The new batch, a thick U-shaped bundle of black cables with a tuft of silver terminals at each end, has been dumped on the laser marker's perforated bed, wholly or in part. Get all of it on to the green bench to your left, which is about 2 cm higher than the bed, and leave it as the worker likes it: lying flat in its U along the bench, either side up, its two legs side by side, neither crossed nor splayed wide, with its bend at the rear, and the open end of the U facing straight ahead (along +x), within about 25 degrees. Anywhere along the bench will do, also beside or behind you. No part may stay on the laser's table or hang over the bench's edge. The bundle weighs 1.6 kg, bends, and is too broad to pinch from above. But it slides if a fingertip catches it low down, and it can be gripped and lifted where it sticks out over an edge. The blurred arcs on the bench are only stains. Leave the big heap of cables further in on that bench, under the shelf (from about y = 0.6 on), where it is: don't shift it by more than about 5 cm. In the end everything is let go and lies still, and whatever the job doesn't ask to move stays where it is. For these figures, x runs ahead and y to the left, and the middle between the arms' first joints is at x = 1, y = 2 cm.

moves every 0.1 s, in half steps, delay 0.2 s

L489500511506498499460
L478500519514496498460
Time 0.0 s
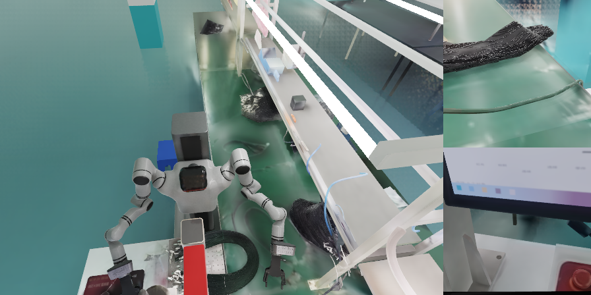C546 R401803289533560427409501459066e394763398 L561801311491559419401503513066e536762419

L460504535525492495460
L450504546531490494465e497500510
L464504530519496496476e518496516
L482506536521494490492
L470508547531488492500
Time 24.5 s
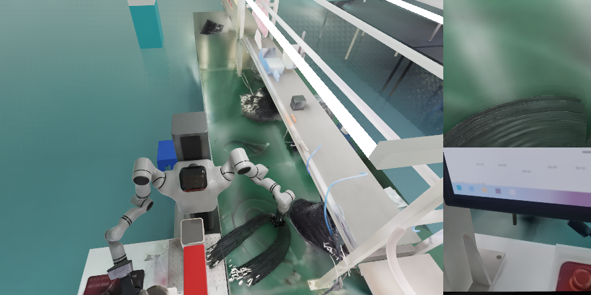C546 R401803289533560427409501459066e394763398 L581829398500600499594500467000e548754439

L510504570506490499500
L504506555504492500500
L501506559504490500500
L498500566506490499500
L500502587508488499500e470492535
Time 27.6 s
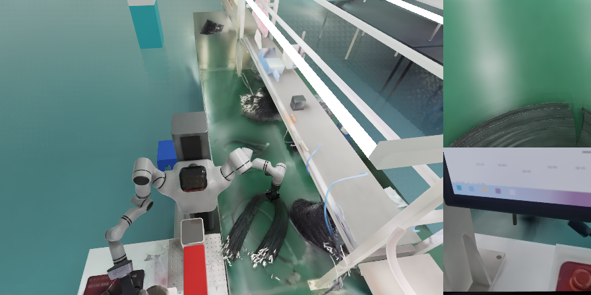C546 R401803289533560427409501459066e394763398 L580827441501600500600499490000e530745461

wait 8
L498500516506496501500
L497500528508494501500
L493502541508494501500
L491502557508492501500
L488502569506490501500
L487502571506488501500
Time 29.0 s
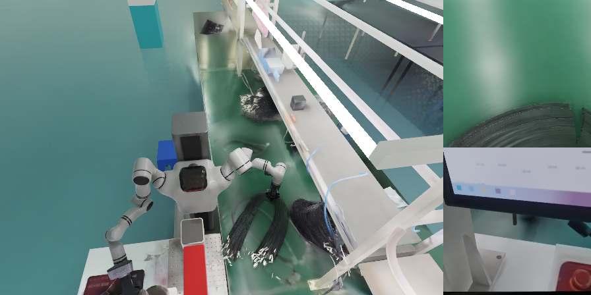C546 R401803289533560427409501459066e394763398 L580827443501600501600499493000e530745461

L484500569506488501500
L482500564506488503500
L482500562506488503500
L483500558506488503500
L481500560508488501500
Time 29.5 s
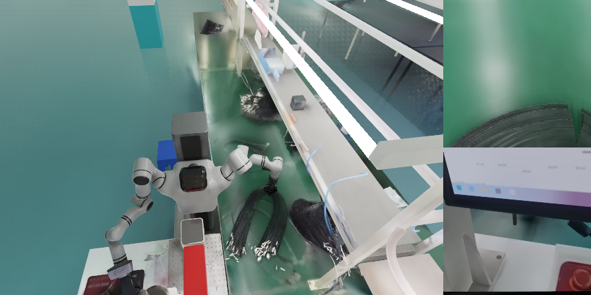C546 R401803289533560427409501459066e394763398 L578827453501600501600499500000e525742464

L479500560506488501500
L477500560506488503500e482482516
L475500559506488503500e484480516
L473496559508488503500
L471496561508486503500
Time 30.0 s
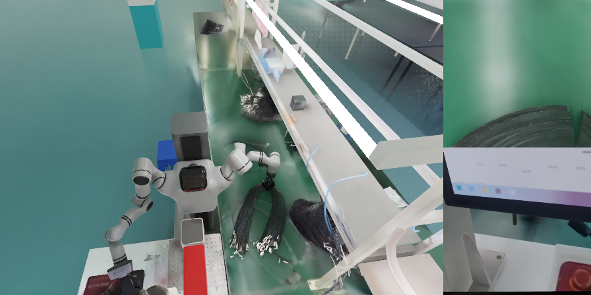C546 R401803289533560427409501459066e394763398 L575827462501600500600499508000e521740467

L469500557506486503500
L467500555505488505500
L465500554505486505500
L463498554505486505500
L462498552504486502500
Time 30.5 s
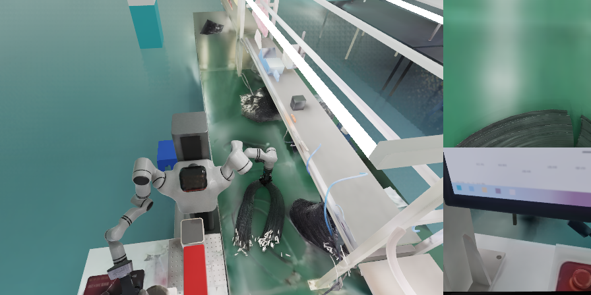C546 R401803289533560427409501459066e394763398 L571826471501600501599499517000e517737468

L462498550504486502500
L460500550505486505500e478480512
L458500547505486505500e480478512
L454498549505486505500
L452498549505486505500
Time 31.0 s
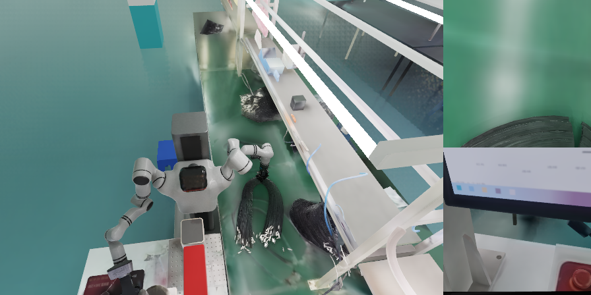C546 R401803289533560427409501459066e394763398 L566825479502600501596498527000e513735470

L452498545503486506500
L456498531502486504500
L459500525500486502500
L465502522500488500500e477484503
L469504521500488500500e479482506
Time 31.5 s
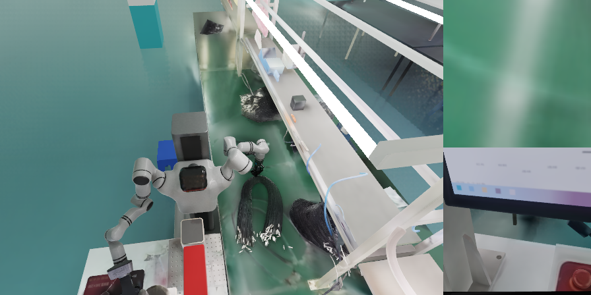C546 R401803289533560427409501459066e394763398 L558824488499600504593499537000e508732470

L469504521500488500500
L469504521500490500500
L466506516498490500500
L470508517500490500500
L474508513500490500500
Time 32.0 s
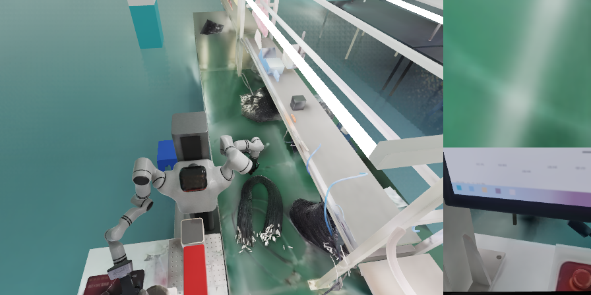C546 R401803289533560427409501459066e394763398 L548825494498600504589500546000e502729470

L481506510500492500500e487482505
L487504505e493478509
L493502507
L491504509500498498500
L487506507500496498500
